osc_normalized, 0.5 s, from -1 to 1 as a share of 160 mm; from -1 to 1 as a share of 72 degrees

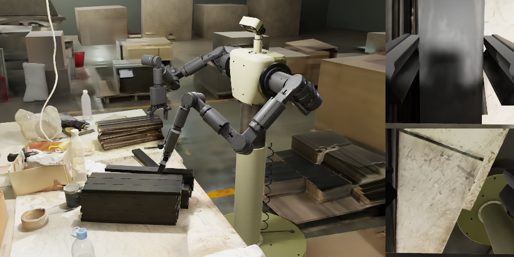R 412 -343 187, 0 0 -100, -95 -30 0, 77. L 548 177 147, 34 -10 -94, -44 -89 -7, 47. Camera 951 1673 903, -33 -88 -34, -94 35 0

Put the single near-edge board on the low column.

[0.000, 0.000, 0.000, 0.000, 0.000, 0.000, -0.99, 0.004, 0.004, -0.102, -0.002, -0.001, 0.007, -0.60]
